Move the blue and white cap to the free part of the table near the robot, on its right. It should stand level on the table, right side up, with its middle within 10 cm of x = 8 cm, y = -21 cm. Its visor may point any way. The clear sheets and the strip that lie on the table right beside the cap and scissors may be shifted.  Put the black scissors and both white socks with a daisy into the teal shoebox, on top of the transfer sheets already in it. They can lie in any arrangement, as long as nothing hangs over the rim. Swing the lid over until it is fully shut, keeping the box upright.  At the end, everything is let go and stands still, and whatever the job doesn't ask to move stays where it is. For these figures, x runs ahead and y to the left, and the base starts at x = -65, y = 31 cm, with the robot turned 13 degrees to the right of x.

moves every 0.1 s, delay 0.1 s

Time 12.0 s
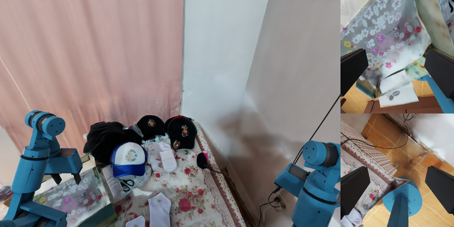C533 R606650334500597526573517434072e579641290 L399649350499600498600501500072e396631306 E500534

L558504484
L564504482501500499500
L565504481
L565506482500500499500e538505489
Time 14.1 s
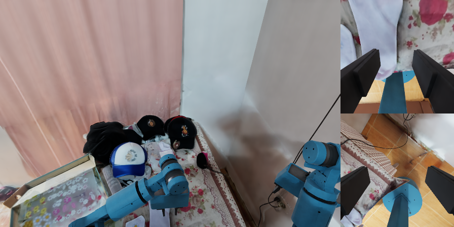C533 R606650334500597526573517434072e579641290 L499679336501600500600499508041e439631298 E500534

L498529505500501501500
L498534504
L498529502
L499523500
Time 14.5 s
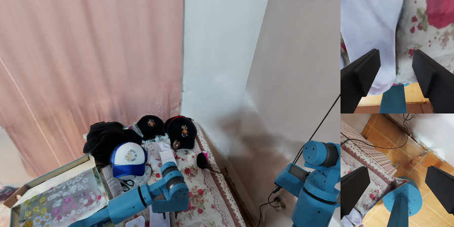C533 R606650334500597526573517434072e579641290 L498691338500600500600500507041e437632298 E500534

L500512499
L499503499
hold
hold
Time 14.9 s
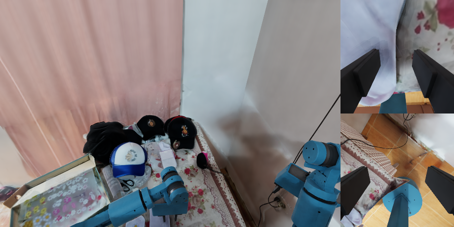C533 R606650334500597526573517434072e579641290 L498695337500600500600500507041e437633297 E500534

hold
L500501500
L500502500
hold
L500502500
L500502500
L500502500
L500502500
hold
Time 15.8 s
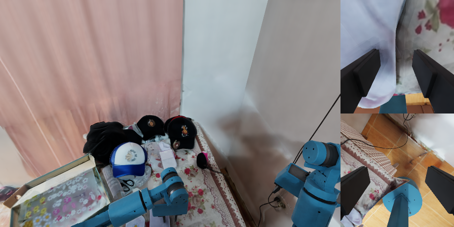C533 R606650334500597526573517434072e579641290 L498696337500600500600500507041e437634296 E500534

L500502500
L500502500
L500502500
L500502500
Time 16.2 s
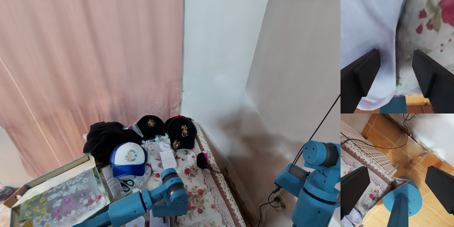C533 R606650334500597526573517434072e579641290 L498697337500600500600500507041e437634296 E500534

L500502500
L500502500
L500503500
L500502500
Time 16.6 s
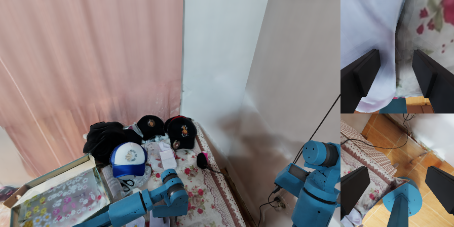C533 R606650334500597526573517434072e579641290 L498698337500600500600500507041e437634296 E500534

L500502500
L500502500
L499502500
L500502500
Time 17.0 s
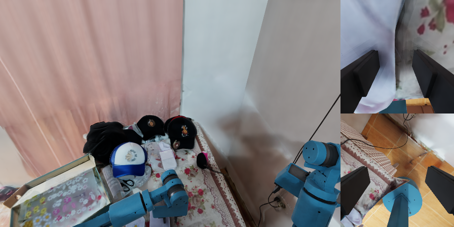C533 R606650334500597526573517434072e579641290 L498699337500600500600500507041e437634296 E500534

L500502500
L500502500
L500500500
L500500500
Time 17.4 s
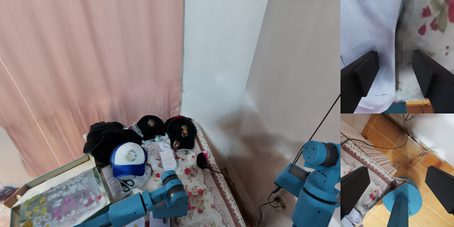C533 R606650334500597526573517434072e579641290 L498699337500600500600500507041e436634296 E500534

hold
hold
L500500500500500500460
L500501500500500500460
L500501500500500500472
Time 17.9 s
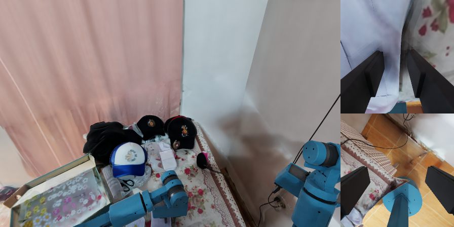C533 R606650334500597526573517434072e579641290 L498700338500600500600500507018e436634296 E500534

L500500500500500500483
L500500500500500500483
L500500500500500500483
hold
L495486500499502499490
